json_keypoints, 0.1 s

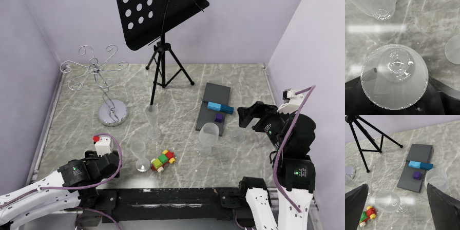R 206 -275 359, 97 13 -20, 7 -95 -29, 90. L 121 242 85, 68 1 -73, -1 -100 -2, 68. Camera -180 5 966, 52 -3 -85, -2 -100 2
{"right": {"points": [89.7, -291.0, 382.7, 202.5, -223.0, 374.7, 209.9, -327.7, 342.4]}, "left": {"points": [39.4, 241.0, 172.5, 120.7, 197.8, 84.0, 121.5, 285.5, 85.4]}}

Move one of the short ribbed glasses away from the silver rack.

{"right": {"points": [89.7, -291.0, 382.9, 202.5, -223.0, 374.9, 209.9, -327.7, 342.7]}, "left": {"points": [40.5, 237.6, 172.7, 122.6, 201.4, 85.9, 123.3, 270.3, 85.2]}}
